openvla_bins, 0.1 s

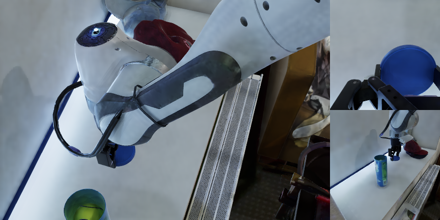R -108 96 862, 1 64 77, -31 73 -61, 74. Camera 848, 0 -64 -77

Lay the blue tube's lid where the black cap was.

128 132 133 128 128 127 97
